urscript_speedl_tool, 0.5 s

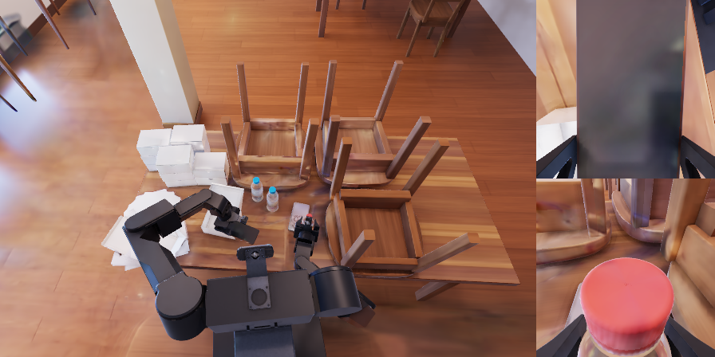R 158 1198 600, 22 30 93, 97 -1 -23, 56. L -179 1174 561, 22 97 -9, -35 -1 -94, 73. Camera 1324, -2 82 57, 100 2 0

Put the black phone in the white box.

speedl(in_tool([0.000, 0.000, 0.000, 0.00, 0.00, 0.00]), a=5) # right
rq_move(127) # right
speedl(in_tool([-0.184, -0.037, -0.057, 0.03, -0.32, -0.19]), a=5) # left
rq_move(96) # left
